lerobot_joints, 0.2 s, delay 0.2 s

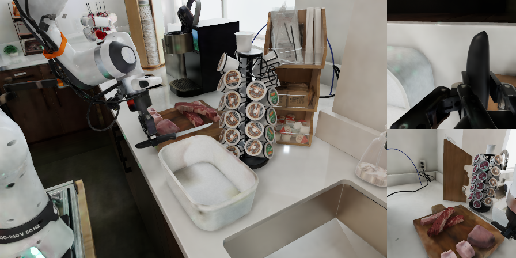R joints 22 -5 11 -151 -28 135 55, 354 159 67, 7 -35 -93, 2 94 -35, 28. Camera 199 -550 512, 34 80 -50, 90 -43 -8
{"j1.pos": 22.5, "j2.pos": -4.6, "j3.pos": 10.7, "j4.pos": -151.0, "j5.pos": -28.2, "j6.pos": 135.2, "j7.pos": 54.9, "grip.pos": 32}

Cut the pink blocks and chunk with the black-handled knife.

{"j1.pos": 22.0, "j2.pos": -7.1, "j3.pos": 11.1, "j4.pos": -151.7, "j5.pos": -26.4, "j6.pos": 134.4, "j7.pos": 52.2, "grip.pos": 0}
